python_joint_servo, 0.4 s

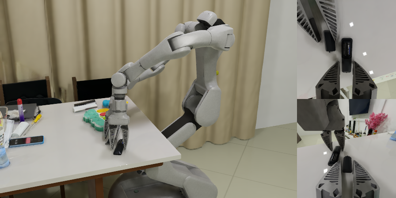R joints -58 -29 -44 -84 22 -21 34, 587 85 24, 37 78 -50, 90 -43 0, 46. L joints -14 25 131 -81 -18 26 -57, 578 205 20, 10 20 -97, -90 44 0, 55. Camera 969 1680 827, -33 -88 -34, -94 35 0
right.servo_j([-1.012, -0.513, -0.769, -1.464, 0.388, -0.364, 0.596])
right.gripper.move(0.046)
left.servo_j([-0.246, 0.434, 2.280, -1.417, -0.313, 0.456, -0.996])
left.gripper.move(0.055)

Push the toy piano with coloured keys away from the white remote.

right.servo_j([-1.023, -0.591, -0.729, -1.609, 0.425, -0.467, 0.600])
right.gripper.move(0.048)
left.servo_j([-0.303, 0.452, 2.276, -1.468, -0.324, 0.468, -1.029])
left.gripper.move(0.056)
